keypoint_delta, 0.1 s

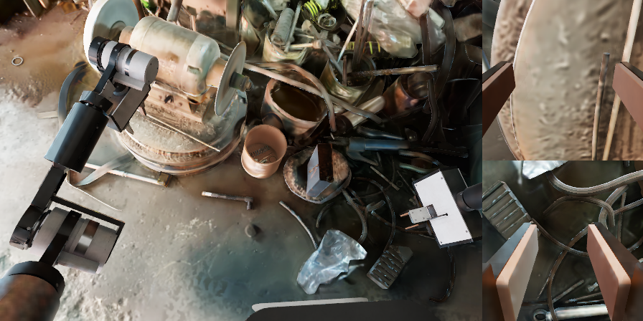R 427 728 151, -12 99 -2, -22 -1 98, 27. L -249 796 434, -3 100 4, 43 -2 90, 58. Camera 950, 5 93 38, 100 -5 0

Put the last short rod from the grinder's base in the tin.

R500500500499500505501500496 L500503500498500496502500504
